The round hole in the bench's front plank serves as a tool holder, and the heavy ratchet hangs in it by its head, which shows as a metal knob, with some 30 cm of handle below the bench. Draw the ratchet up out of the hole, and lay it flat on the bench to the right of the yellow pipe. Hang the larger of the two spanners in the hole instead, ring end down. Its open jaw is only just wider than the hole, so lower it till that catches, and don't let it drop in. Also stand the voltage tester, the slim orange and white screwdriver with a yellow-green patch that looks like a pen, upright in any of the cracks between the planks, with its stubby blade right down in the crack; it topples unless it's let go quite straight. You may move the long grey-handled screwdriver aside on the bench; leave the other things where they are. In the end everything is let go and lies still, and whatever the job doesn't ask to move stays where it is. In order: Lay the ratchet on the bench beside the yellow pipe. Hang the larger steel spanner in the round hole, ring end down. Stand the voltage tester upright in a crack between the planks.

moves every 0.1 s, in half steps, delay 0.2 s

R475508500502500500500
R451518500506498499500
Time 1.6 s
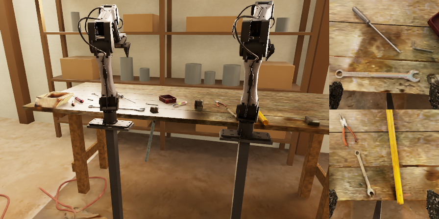C518 R612537547510589544597501475094 L439535588507588546598502481094

R413530497510498498500
R395526493517502496500
R377526494523506494493
R372532499528512495493
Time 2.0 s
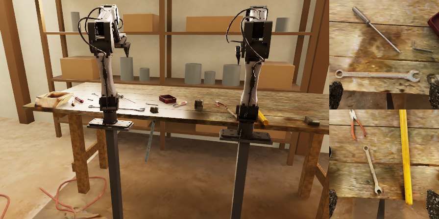C518 R598543547506589544599502483094 L439535588507588546598502481094

R369538504528516497493
R375538511531522499500
R376536515533526500494
R375534519535528499500
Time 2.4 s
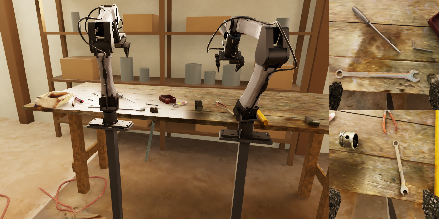C518 R570553544503586550600501494085 L439535588507588546598502481094

R370540522533526500495
R368544523533526502500
R365542521536522503494
R363540520536520503500
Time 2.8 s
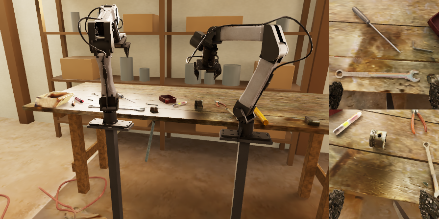C518 R545562544505581558600499494078 L439535588507588546598502481094

R359538521534516504495
R352530525535512508500
R351528531535510510500
R354534535535508510500
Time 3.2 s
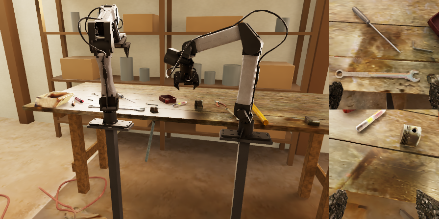C518 R521574544508575565600496492072 L439535588507588546598502481094

R364546542533506506500
R373554546530506505500
R392548548526504504495
R406542546524504504495
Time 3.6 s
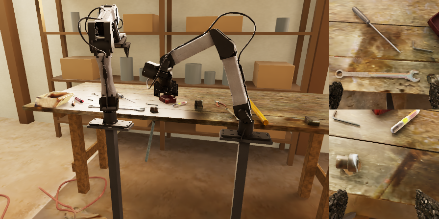C518 R498586548507569572600499492072 L439535588507588546598502481094

R431526538521502503500
R448516530519502501500
R472500519516502498500
R484490512514502497500
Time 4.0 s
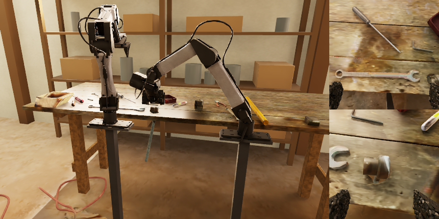C518 R485595553505565576600502491067 L439535588507588546598502481094

R494486508511502495500
R498488507511502493500
R499490504509502494500
R501494504508502492500
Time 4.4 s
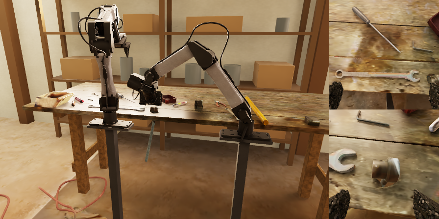C518 R483595555504563577599504491067 L439535588507588546598502481094

R502496501506500492500
R506498500504500493500
R506498500
R506500500
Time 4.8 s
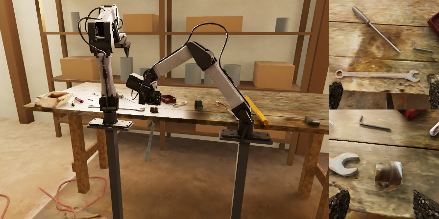C518 R482594555505560579599504490067 L439535588507588546598502481094

R504502499
R504502499
hold
hold
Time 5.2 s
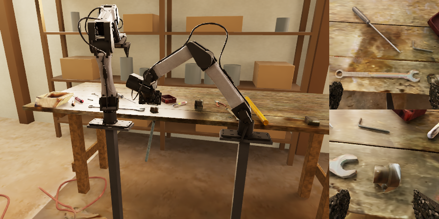C518 R482593555507560580600502490067 L439535588507588546598502481094

hold
hold
R501520514499500504500
R505538528500500508500
R508558541501500512495
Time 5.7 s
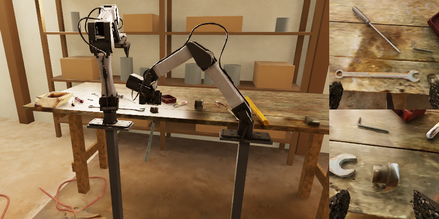C518 R483594555507560580600501491067 L439535588507588546598502481094

R511574551500500515495
R505568552500500515500
R493556547498498515500
R487540538498498515500
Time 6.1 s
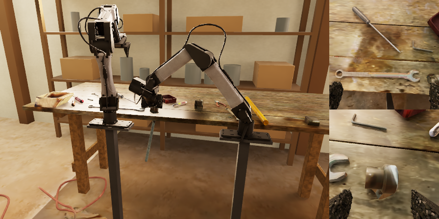C518 R486602561507559581599502490063 L439535588507588546598502481094

R487536532497496513500
R491528521497496511500
R491520515496498509500
R493514506496498509500
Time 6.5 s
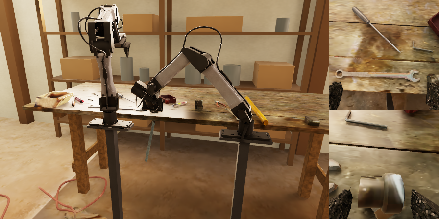C518 R485606566505558581599505490063 L439535588507588546598502481094

R495514503496498507500
R495512503496498507500
R495512503496498507500
R497512505498498507500
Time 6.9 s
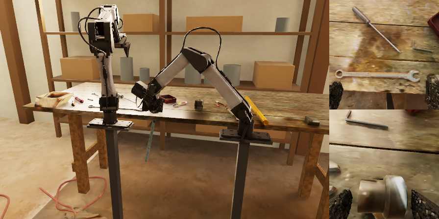C518 R484606566505559581599505490063 L439535588507588546598502481094

R501510504
R502508501
hold
hold
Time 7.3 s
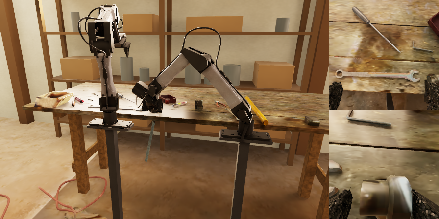C518 R484608567502560580599508491063 L439535588507588546598502481094

hold
hold
hold
hold
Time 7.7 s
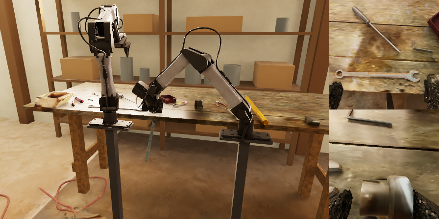C518 R484608567502560580599509491063 L439535588507588546598502481094

hold
R501500498500500500460
R501500498500500500460
R498498499500500500460
R496498499498500500460
R496498499498500500460
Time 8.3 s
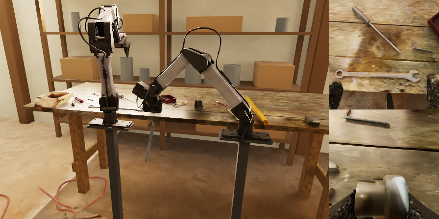C518 R485608567503559580599508491045 L439535588507588546598502481094

hold
hold
hold
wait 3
R498484500500500498490
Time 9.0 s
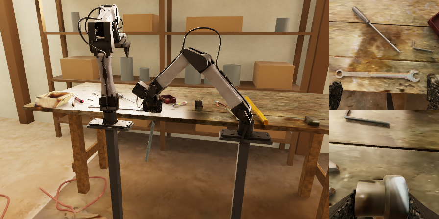C518 R485608567503560580599507491045 L439535588507588546598502481094

R498468500500500494490
R496454501502500491490
R495440503503500489490
R495442503506502492490
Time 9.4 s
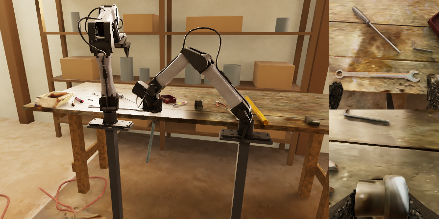C518 R485608567505563577600503491045 L439535588507588546598502481094

R497442505510502498490
R498444507515504500490
R496444509515504502490
R496444509515504502490
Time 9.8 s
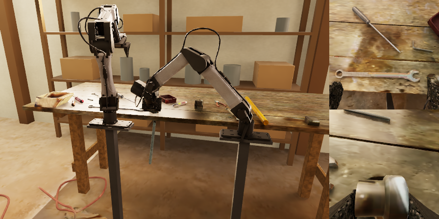C518 R484608566507565575600500492045 L439535588507588546598502481094

R496444509515502502490
R496444509516504504490
R498446509516504504490
R499448511516504504490
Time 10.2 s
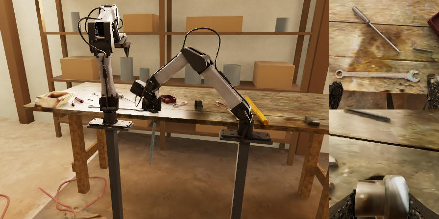C518 R484608566507566575600499492045 L439535588507588546598502481094

R499450511516504504490
R497452513514504505490
R498454515512504507490
R498456515510504508490
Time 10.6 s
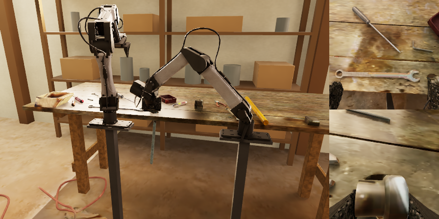C518 R485607565508564576600497492045 L439535588507588546598502481094

R494460516511504510490
R491468515509502510490
R491480513506502509490
R490492509504500507490
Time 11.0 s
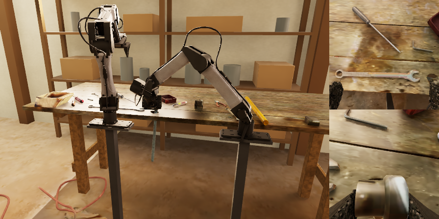C518 R485603566509562578600497491045 L439535588507588546598502481094

R489500507501500506490
R491502504
R492502502
R494504501
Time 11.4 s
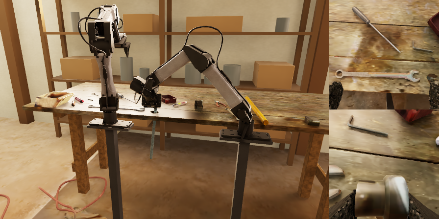C518 R484601567508561579600499491045 L439535588507588546598502481094

R496506501
R498506500
R498506500
R500508498
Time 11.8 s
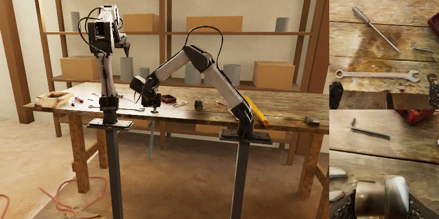C518 R484601567507560579600500491045 L439535588507588546598502481094

R500508498
R500508498
R501508498
R501496498500486498490
R501484498500474498490
R503466497498454500490
R506444499498440500490
R499422504499430502490
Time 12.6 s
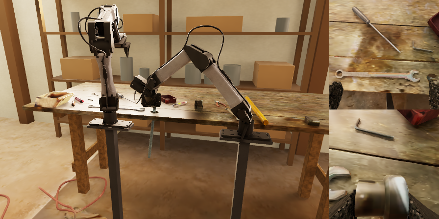C518 R484600566501560580600499500045 L439535588507588546598502481094

R484408508502422508490
R476404504502416510490
R475408498502412508490
R472418495500414508490
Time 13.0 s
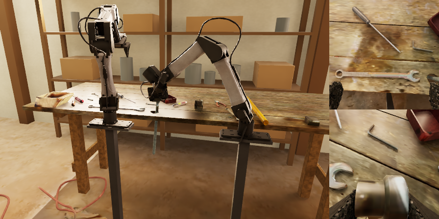C518 R487589567478562575596498530045 L439535588507588546598502481094

R471426491500416508490
R470440487500426508490
R470450479500436508490
R469462477500450510490
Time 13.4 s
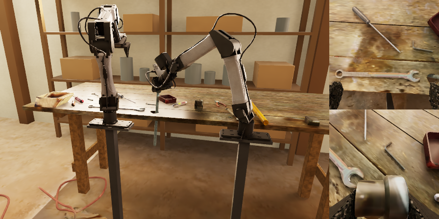C518 R488578569456563564582499557045 L439535588507588546598502481094

R472466478500462510490
R472466480501472512490
R473464484501476514490
R474462486502478516490
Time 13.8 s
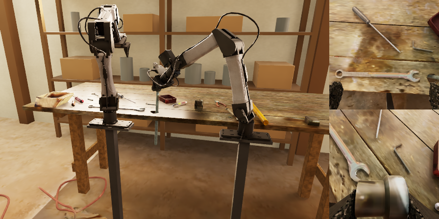C518 R487578568451565558575497567045 L439535588507588546598502481094

R472462488502480518490
R472462488502482518490
R472466488501484518490
R472474488500486516490
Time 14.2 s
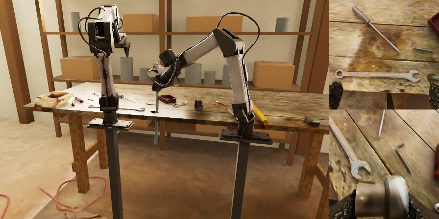C518 R488577567449565556572497569045 L439535588507588546598502481094

R472484488500488515490
R475490490499490513490
R480494493499494511490
R486498495500496506490
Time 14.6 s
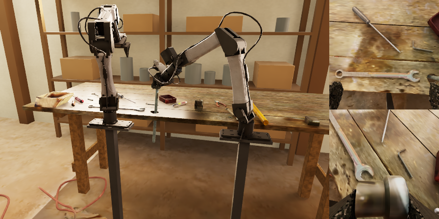C518 R486574567444563554570500572045 L439535588507588546598502481094

R493502498
R498504499
R498506500
R500506500
